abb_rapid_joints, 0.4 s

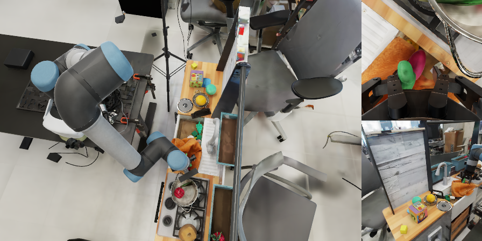R joints -211 -38 100 -154 -80 19, 628 -177 137, 11 13 -99, -76 -63 -17, 47. Camera 638 -343 1190, -7 36 -93, 98 20 0
MoveAbsJ [-211.4,-37.6,99.5,-153.7,-80.3,18.9], vmax, fine, tool0;
g_MoveTo 47.0;

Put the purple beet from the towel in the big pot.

MoveAbsJ [-211.0,-35.8,98.8,-154.9,-80.2,19.1], vmax, fine, tool0;
g_MoveTo 46.9;
